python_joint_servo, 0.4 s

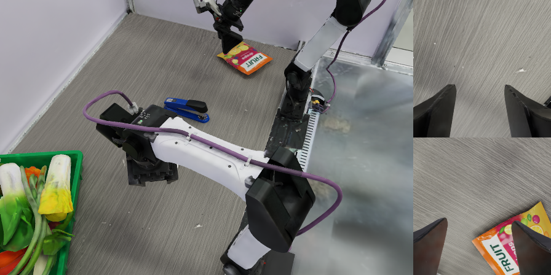R joints -11 70 60 -53 -22 -36, 267 -309 163, 47 29 -83, 52 -85 0, 69. L joints -14 79 70 -64 18 45, 253 213 166, 18 -37 -91, -89 -46 1, 50. Camera 4 561 868, 20 -57 -80, -94 -34 0
right.servo_j([-0.184, 1.217, 1.040, -0.933, -0.386, -0.633])
right.gripper.move(0.069)
left.servo_j([-0.242, 1.383, 1.222, -1.122, 0.312, 0.792])
left.gripper.move(0.050)

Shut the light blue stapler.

left.servo_j([-0.241, 1.358, 1.218, -1.124, 0.323, 0.809])
